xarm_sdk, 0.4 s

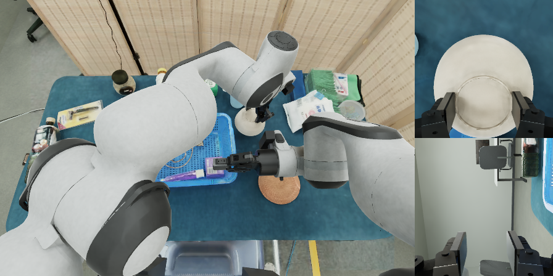R 394 -23 239, -14 99 0, 0 0 -100, 35. L 618 -130 151, 0 1 -100, -81 -59 -1, 48. Camera 228 -14 834, 38 5 -92, 10 -99 -1
right.set_servo_cartesian([394.3, -22.6, 238.9, -90.1, 0.1, 8.1])
right.set_gripper_position(350)
left.set_servo_cartesian([618.3, -130.3, 151.2, -179.5, 0.4, -53.7])
left.set_gripper_position(476)

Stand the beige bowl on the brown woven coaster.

right.set_servo_cartesian([394.4, -22.5, 238.8, -90.1, 0.1, 8.1])
right.set_gripper_position(351)
left.set_servo_cartesian([618.1, -131.9, 158.7, -179.7, 0.3, -53.8])
left.set_gripper_position(76)
